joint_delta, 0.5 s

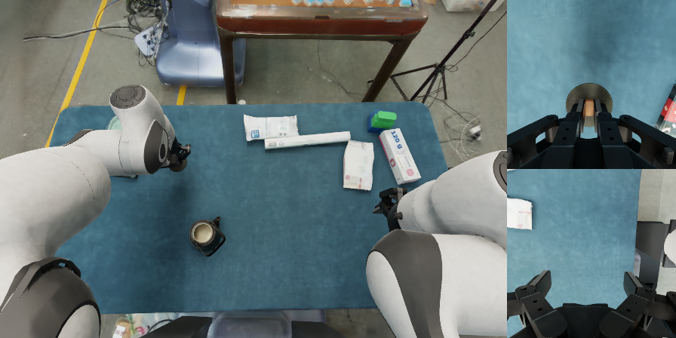R joints 0 -41 0 -153 -1 112 45, 331 -254 313, 1 -1 -100, -100 -1 -1, 85. L joints -3 18 3 -125 -4 144 131, 566 254 107, 2 -2 -100, -13 99 -2, 11. Camera 234 4 876, 38 1 -93, 4 -100 0

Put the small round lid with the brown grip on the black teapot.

L469333487342535480424490
